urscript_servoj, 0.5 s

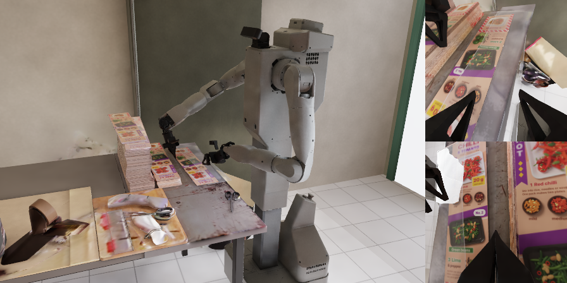R joints -26 -61 50 89 -12 -14 69, 470 -306 55, -15 53 -84, 98 -3 -19, 0. L joints 4 21 -66 -105 -2 35 5, 288 -222 27, 35 -72 -60, -94 -30 -18, 79. Camera 981 1690 899, -33 -88 -34, -94 35 0
servoj([-0.4464, -1.0584, 0.8753, 1.5570, -0.2175, -0.2414, 1.2100]) # right
rq_move(255) # right
servoj([0.0767, 0.3633, -1.1588, -1.8366, -0.0282, 0.6110, 0.0869]) # left
rq_move(30) # left

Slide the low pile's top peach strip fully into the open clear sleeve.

servoj([-0.4452, -1.0146, 0.8904, 1.5592, -0.1969, -0.2798, 1.1866]) # right
servoj([0.0864, 0.3566, -1.1568, -1.8488, -0.0337, 0.5928, 0.0804]) # left
rq_move(29) # left
